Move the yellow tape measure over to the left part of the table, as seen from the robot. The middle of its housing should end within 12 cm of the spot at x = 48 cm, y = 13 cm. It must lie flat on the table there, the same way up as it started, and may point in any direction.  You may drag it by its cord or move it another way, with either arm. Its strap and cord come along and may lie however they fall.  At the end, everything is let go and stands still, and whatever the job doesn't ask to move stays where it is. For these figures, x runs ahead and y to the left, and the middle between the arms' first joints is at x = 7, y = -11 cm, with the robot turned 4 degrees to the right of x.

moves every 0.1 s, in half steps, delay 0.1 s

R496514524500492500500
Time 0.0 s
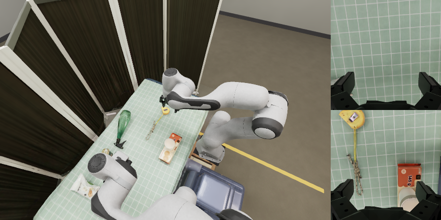C558 R510715391501600497586498448085e611630331 L446716284502600501587498451085e546629223

R492528548500482500500
R488544572500474500500
R487560588501470499500
R484568594501468499500
R485554572503476497500
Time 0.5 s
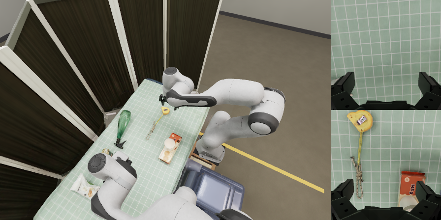C558 R509719398500600497591499458085e607627335 L446716284502600501587498451085e546629223

R484556568503474497500
R484558568503472497500
R484566577503468497500
R488556564503476497500
R488564561503474497500
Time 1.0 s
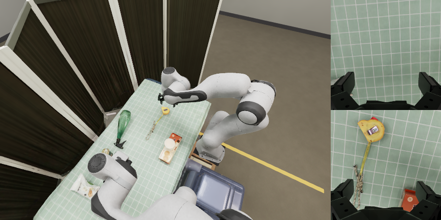C558 R507731411500600498597500474085e595623344 L446716284502600501587498451085e546629223

R487570562503472497500
R485578567501468499500
R489564554501474499500
R487572551501474499500
R484578548501472499500
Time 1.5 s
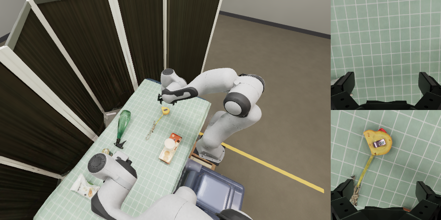C558 R506742420500600498599500489085e584622352 L446716284502600501587498451085e546629223

R482588550503468500500
R485572538501474499500
R486578534500474500500
R485578530500476500500
R483578529500476500500
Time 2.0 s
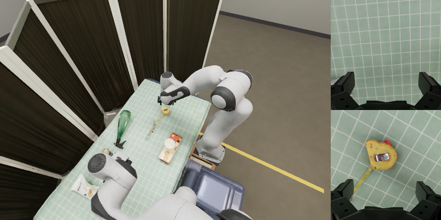C558 R505754426500600499600500505085e574623360 L446716284502600501587498451085e546629223

R486574526500478500500
R488558521500482500500
R489550517500486500500
R489542514501488501500
R490538513501490501500
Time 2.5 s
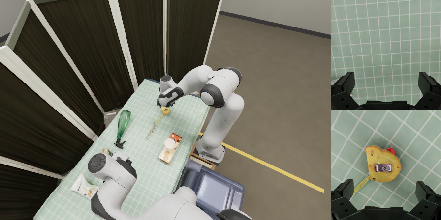C558 R505764429501600499599499515085e565625365 L446716284502600501587498451085e546629223

R492534511501492501500
R492532509501494501500
R492530509501494501500
R493530507501494501500
R493528507499494501500
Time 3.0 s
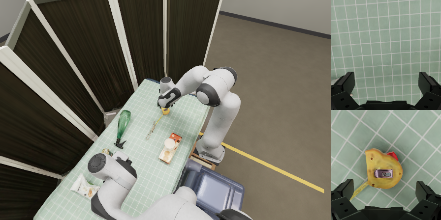C558 R504768430501600500598499518085e561626367 L446716284502600501587498451085e546629223

R492524506
R492518506
R492514506
R493510504
R494510503
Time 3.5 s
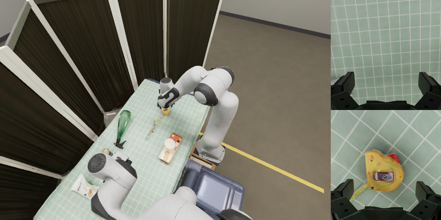C558 R504770431500600499598500519085e559627368 L446716284502600501587498451085e546629223

R496508501
R496506501
R497504500
hold
hold
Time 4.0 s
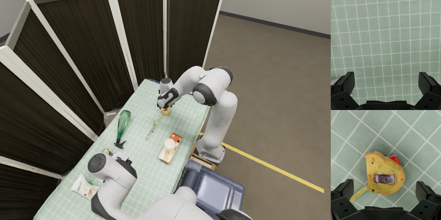C558 R504771431500600499598500520085e558628369 L446716284502600501587498451085e546629223

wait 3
R503518500500496500500
R504538501500490500500
R506536500501492499500
R506544500
R506544500
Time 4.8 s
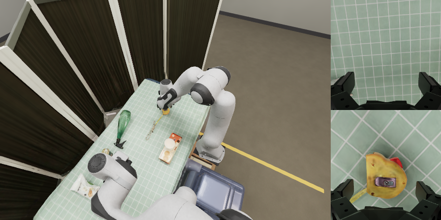C558 R504775431500600500597500523085e555629371 L446716284502600501587498451085e546629223

R503532500
R503530500
R503528503
R503526503
R501520504
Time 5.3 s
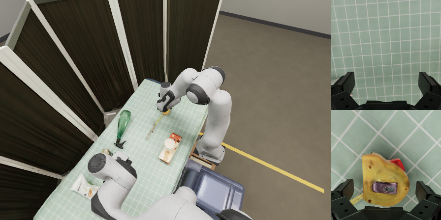C558 R504781431501600500597500524085e551632373 L446716284502600501587498451085e546629223

R503520506
R503518506
R501520504
R501522504
R501516504
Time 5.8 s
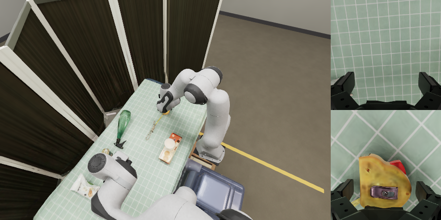C558 R504784431501600500597499524085e548633374 L446716284502600501587498451085e546629223

R501512504
R501506504
R501502504
R501502504
R501502504
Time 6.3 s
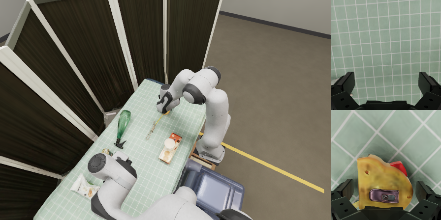C558 R504786431501600500597499524085e547634375 L446716284502600501587498451085e546629223

R501502504
hold
hold
hold
hold
